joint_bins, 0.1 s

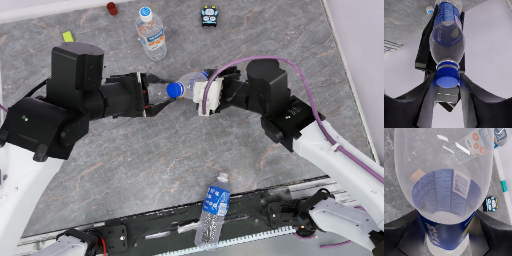R joints 26 85 54 1 -27 -53, 369 -67 169, 50 74 -44, 80 -21 56, 48. L joints -27 90 88 -50 24 -114, 320 25 271, 31 -62 -72, 90 -4 43, 29. Camera 145 -5 753, 19 -2 -98, -14 -99 0

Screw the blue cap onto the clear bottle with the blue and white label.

128 128 128 128 128 128 14 128 129 131 127 128 137 1
